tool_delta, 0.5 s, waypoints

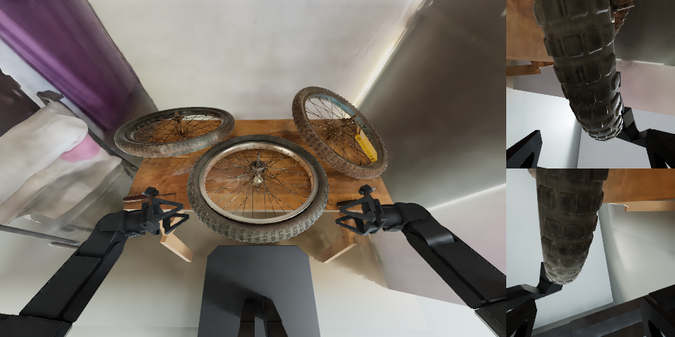R 266 492 117, -97 25 7, 23 95 -19, 79. L -214 480 126, 95 15 27, 12 -99 12, 79. Base. Camera 619, 0 87 50, 100 0 0

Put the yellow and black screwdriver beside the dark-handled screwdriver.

R510500501469481465463 L501518471521511551501
